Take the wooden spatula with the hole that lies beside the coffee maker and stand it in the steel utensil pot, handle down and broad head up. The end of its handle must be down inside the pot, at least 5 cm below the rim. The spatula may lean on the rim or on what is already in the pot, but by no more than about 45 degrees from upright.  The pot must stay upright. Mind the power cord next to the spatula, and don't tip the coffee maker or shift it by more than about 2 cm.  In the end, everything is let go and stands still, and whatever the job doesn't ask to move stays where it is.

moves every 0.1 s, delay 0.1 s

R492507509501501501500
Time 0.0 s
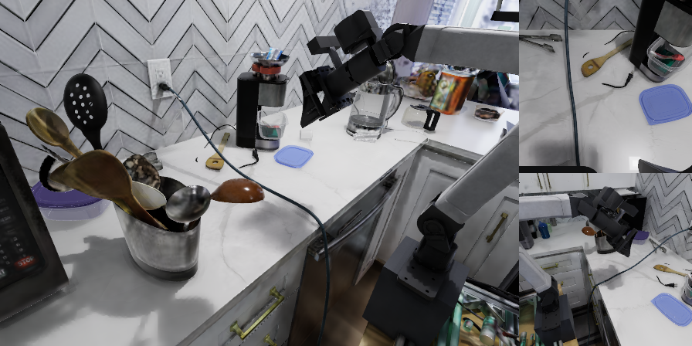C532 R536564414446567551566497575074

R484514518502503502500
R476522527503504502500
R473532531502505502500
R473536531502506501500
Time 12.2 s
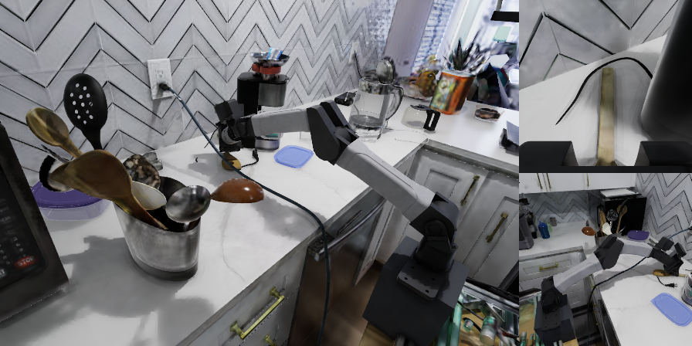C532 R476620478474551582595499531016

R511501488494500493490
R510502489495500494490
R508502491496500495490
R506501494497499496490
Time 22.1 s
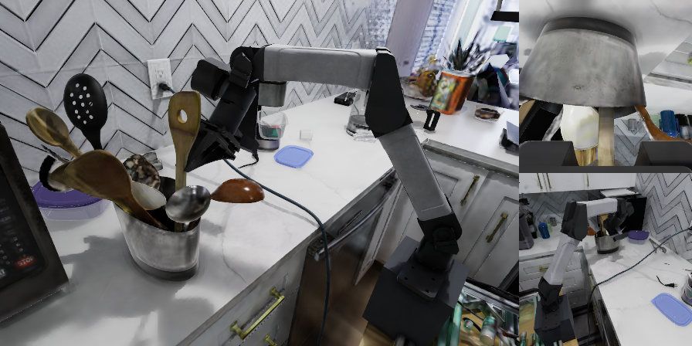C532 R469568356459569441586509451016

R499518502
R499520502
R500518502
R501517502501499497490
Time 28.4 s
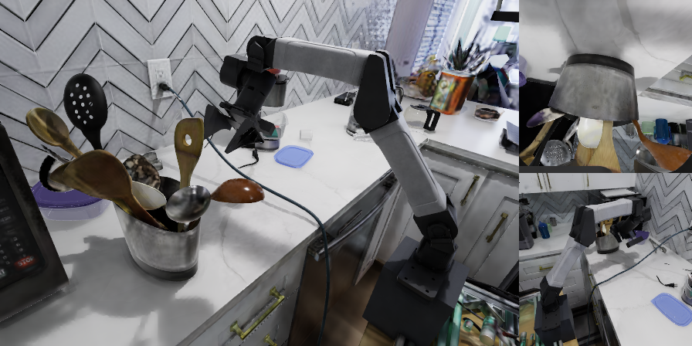C532 R480566378457570443587515453064

hold
hold
R499502501
hold
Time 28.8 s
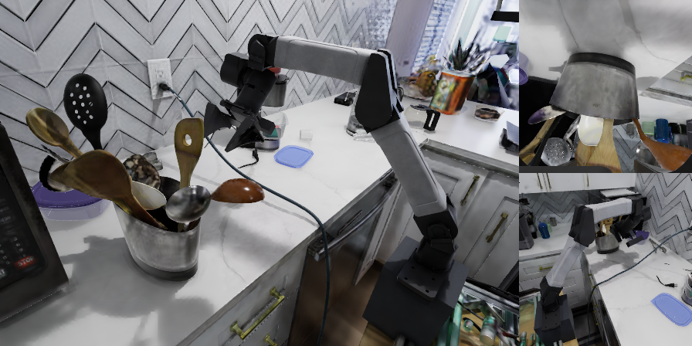C532 R480565378456570444587516453064

hold
hold
hold
hold
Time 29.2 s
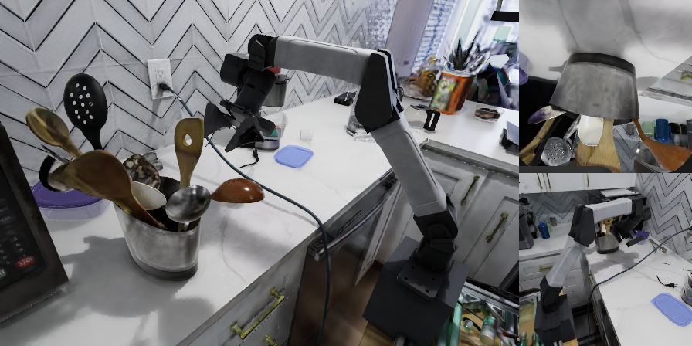C532 R480565378456570444587516453064

hold
hold
hold
hold
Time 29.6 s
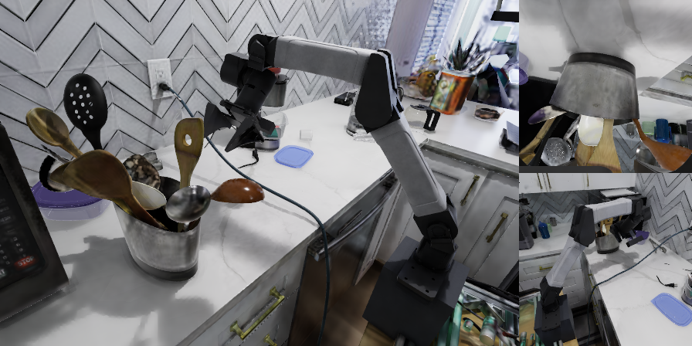C532 R480565378456570444587516453064

hold
hold
hold
hold
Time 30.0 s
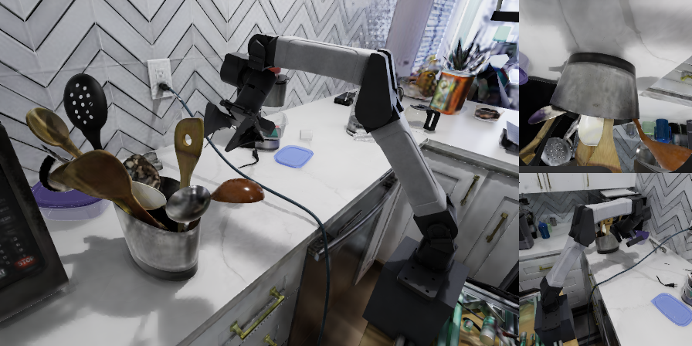C532 R480565378456570444587516453064

done
